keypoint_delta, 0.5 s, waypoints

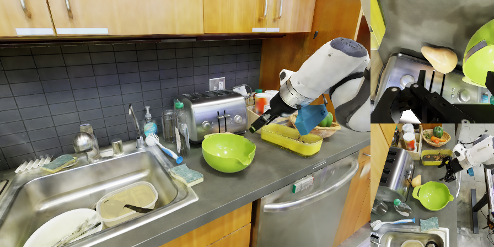R 249 259 639, -29 74 61, -79 16 -59, 80. Camera 403, -2 34 94, 100 6 0

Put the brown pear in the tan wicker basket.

R534511589394492482494513425
